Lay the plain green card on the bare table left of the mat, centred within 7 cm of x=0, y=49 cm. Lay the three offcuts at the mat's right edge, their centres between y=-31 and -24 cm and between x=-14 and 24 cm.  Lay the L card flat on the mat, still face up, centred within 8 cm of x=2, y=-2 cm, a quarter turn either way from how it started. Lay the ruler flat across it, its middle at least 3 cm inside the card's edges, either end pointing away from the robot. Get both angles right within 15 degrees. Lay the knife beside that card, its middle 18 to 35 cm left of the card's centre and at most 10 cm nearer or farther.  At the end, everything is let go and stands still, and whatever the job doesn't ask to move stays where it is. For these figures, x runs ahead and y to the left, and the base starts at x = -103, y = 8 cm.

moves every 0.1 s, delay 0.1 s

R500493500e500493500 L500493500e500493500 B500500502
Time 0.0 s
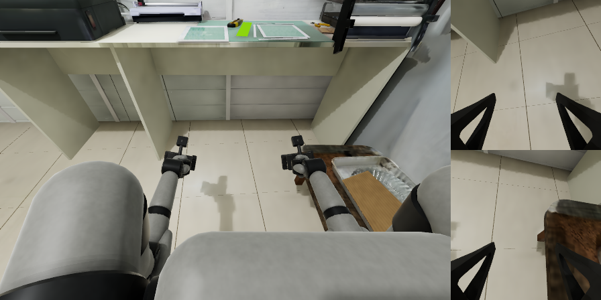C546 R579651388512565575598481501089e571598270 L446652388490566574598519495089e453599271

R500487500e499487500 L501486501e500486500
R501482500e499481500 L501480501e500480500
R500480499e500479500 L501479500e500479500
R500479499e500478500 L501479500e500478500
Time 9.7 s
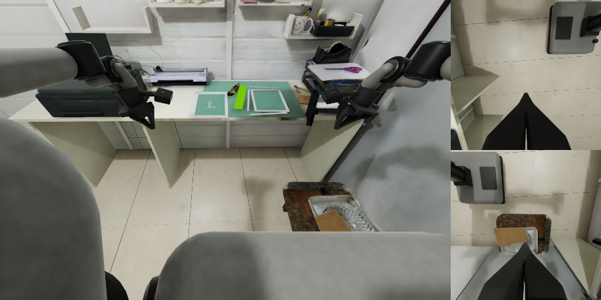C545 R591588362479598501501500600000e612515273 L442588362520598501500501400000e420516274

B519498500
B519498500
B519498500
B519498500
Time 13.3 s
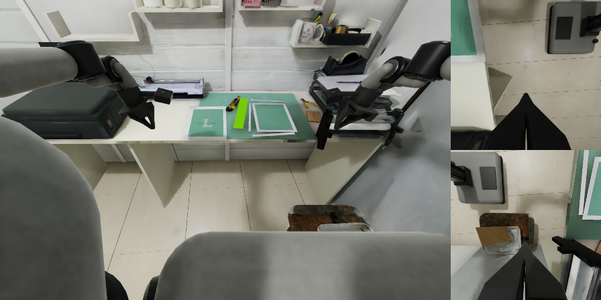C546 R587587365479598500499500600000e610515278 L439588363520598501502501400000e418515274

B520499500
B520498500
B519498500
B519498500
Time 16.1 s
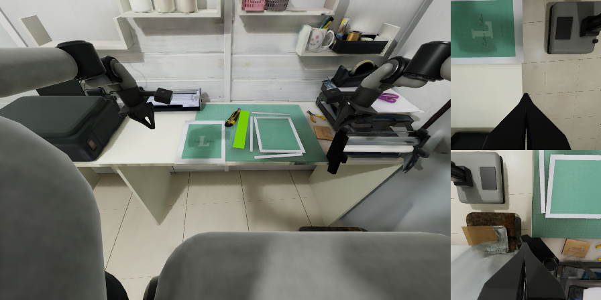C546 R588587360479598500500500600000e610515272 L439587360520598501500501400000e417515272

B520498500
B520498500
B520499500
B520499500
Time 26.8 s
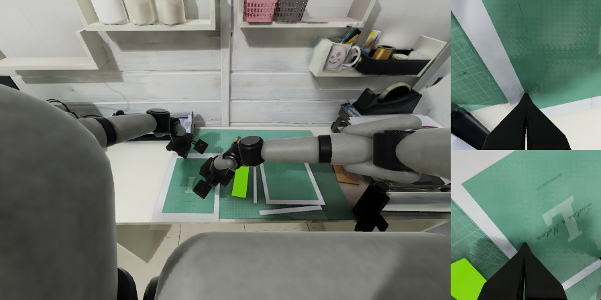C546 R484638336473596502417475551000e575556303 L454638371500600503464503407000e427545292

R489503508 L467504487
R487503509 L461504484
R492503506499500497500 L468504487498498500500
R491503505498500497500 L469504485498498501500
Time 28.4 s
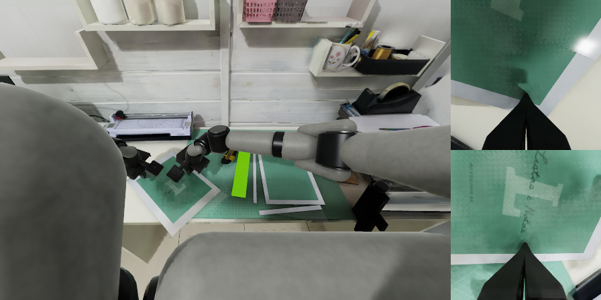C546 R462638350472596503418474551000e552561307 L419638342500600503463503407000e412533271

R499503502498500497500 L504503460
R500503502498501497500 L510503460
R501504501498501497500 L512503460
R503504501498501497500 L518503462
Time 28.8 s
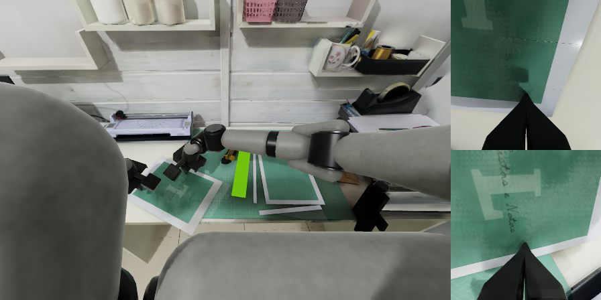C546 R459638351471596503418474551000e549561307 L422638330500600503465503406000e410527263

R504504500498500497500 L521503463
R505504499498500497500 L523503466
R506503499498500497500 L524503469
R506503499498501497500 L522503475
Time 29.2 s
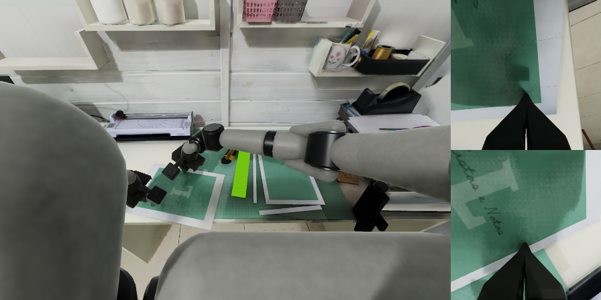C546 R458638351471596502418474551000e548561307 L429638319499600503465503406000e410524259

R506503499498501497500 L520503478
R506503499498501497500 L515503482
R506503499498501497500 L512503485497500499500
R505503499 L507503489
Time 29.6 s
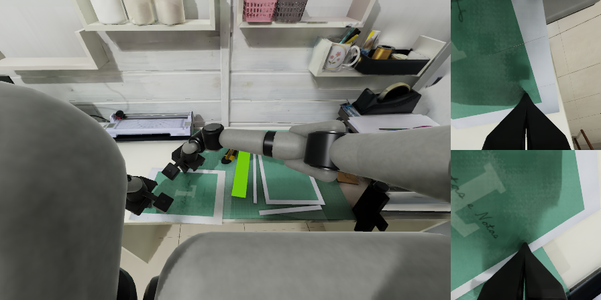C546 R459638351472596501418475551000e548561307 L434638315499600503465503406000e410523257

R504502499 L505503490
R503497499 L505498491
R503493499 L505494491
R502483501 L504484492
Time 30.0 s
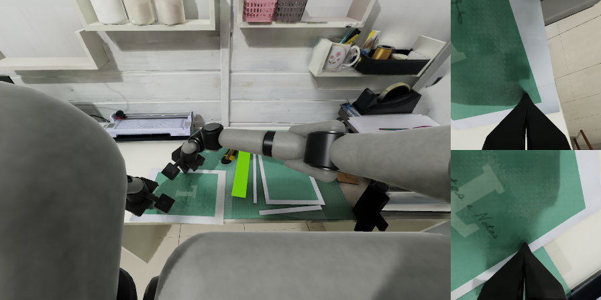C546 R459638350474597500417477552000e548561307 L436638314500600502464502407000e410522256

R501474502 L501474497
R497468502 L498470502
R497469502 L498472503
R498480503 L499482502
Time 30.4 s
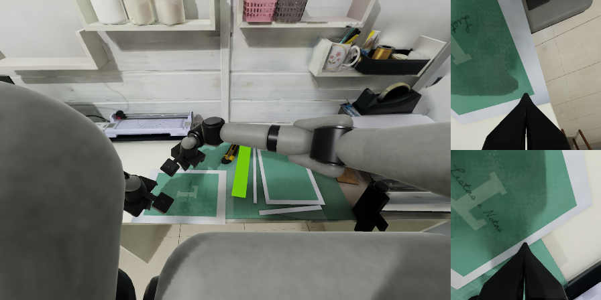C546 R460630350475597500417479552000e550558308 L436631311500600499464499407000e410519252

R499489503 L500490503
R499494501 L500494502
R498494501 L501494502
R497494500 L501495502
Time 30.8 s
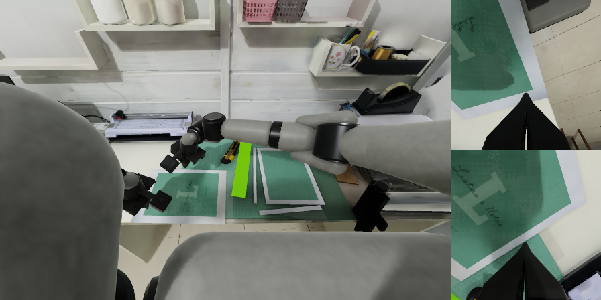C546 R461629351475597500417478552000e551557308 L436629311500600499465499407000e411517251

R497494500 L500496503
R497494501 L499498501
R499496501 L499498501
R499498501
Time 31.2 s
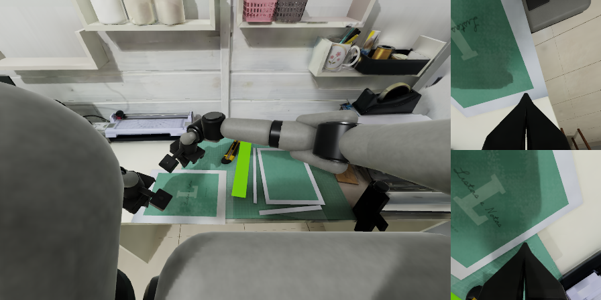C546 R460627350474597501417478552000e551557308 L436628312500600500465500406000e411517251

hold
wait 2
R508496501
R517494501
R541488502 L508499501
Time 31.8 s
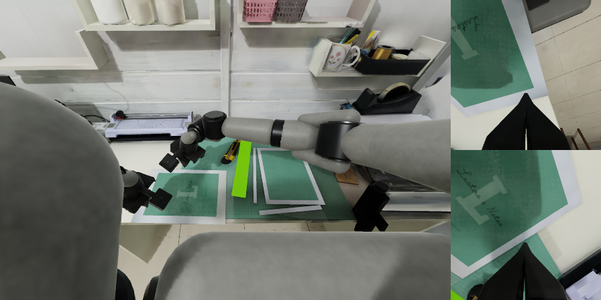C546 R462626350474596500417477551000e557555308 L436628312500600500465500406000e411517251

R559484502 L516497503
R576481505 L535495506
R583479505 L550494509
R584476506 L564493509
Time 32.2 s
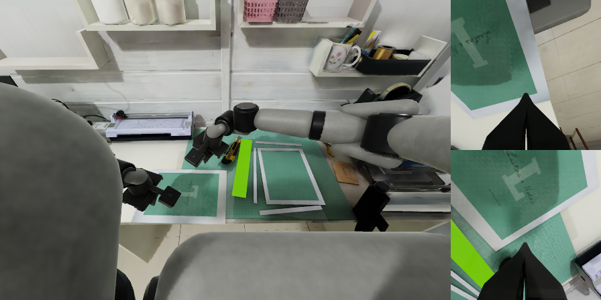C546 R488618350474597499417478551000e576547303 L447626313500600499465499406000e411520255

R583476505 L565493510
R582476503 L567492510
R581476503 L568492510
R581475503 L569495508e523521552
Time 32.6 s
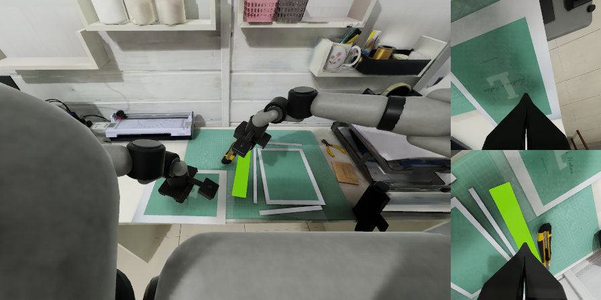C546 R521608350475597499417479551000e596536291 L472623317499600500466499406000e415528270

R580475503 L570496507e531521555
R579475502 L568498508501500497523
R579476502 L568500506500498494523
R583478501 L569503504499494491519
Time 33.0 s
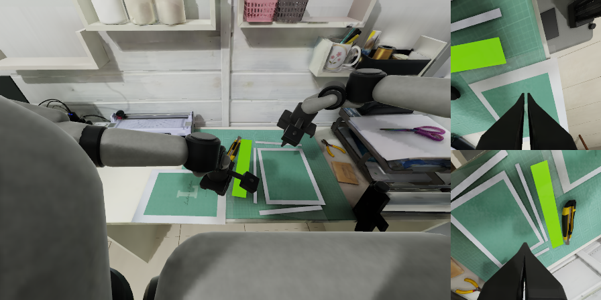C546 R552598351474597500417478550000e607527278 L499620321504600500467502406020e426539288

R582479499 L569506500497491488500
R582482496498510497500 L569508499497490487500
R584486492494519493500 L568509499497490487500
R583486490493525491500 L569510496497490487500
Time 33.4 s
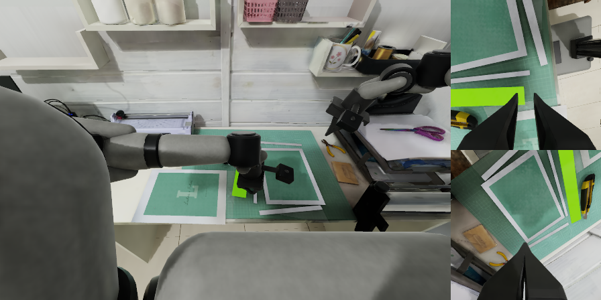C546 R584589350477597501423481561000e611521269 L526622322520598498481502402023e440557298

R584484491493528491500 L569509496497490487500
R578484491494527491500 L565509496497491488500
R572487490494526491500 L561508498498491488500
R548492491495518494500 L544506500499493492500
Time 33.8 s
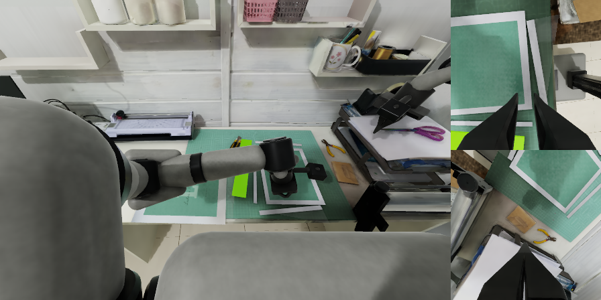C546 R615583347489599499450496587000e612517263 L551625321537593498494501400023e455574299

R531494494497511497500 L529504498499495495500e522513497
R514498497498504499500 L513502501501497498500e510503500
R506501498 L504501502
R500503498 L500501502
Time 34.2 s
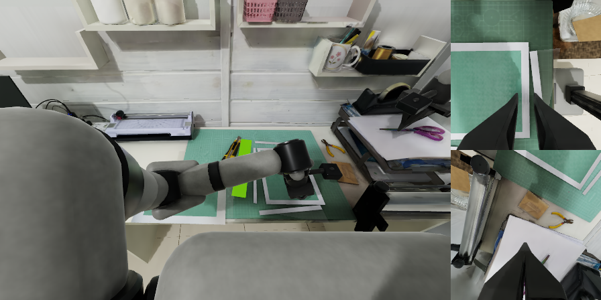C546 R623581346492600498459498591000e613516262 L558626320541591498498499400023e462580297

R500503498 L500502502
R500503498 L500502502
R501503498 L500502502
R501502498
hold
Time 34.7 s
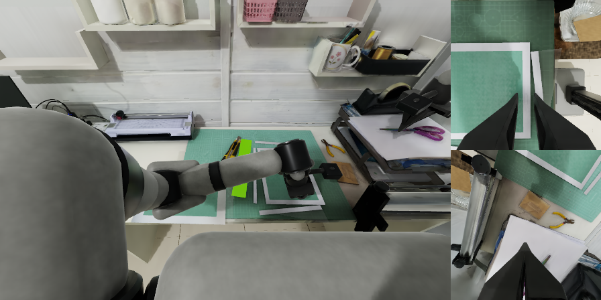C546 R623581345492600497459499591000e613516262 L558626320541591499498500400023e463580297

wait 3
L496505500
L493510499
L493520499499499500500
L494526498
